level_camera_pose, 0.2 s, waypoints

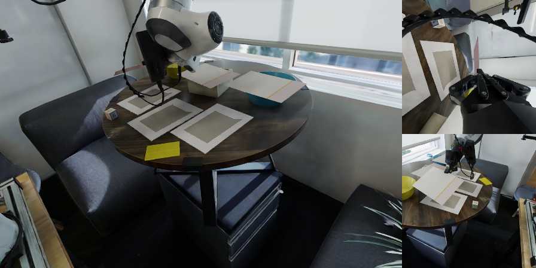R -220 232 755, -72 36 59, -17 -92 35, 2. Camera 382, -7 60 80, 99 11 0
R445558439428536559483408535002

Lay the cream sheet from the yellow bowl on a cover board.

R448563436417538541473408529000
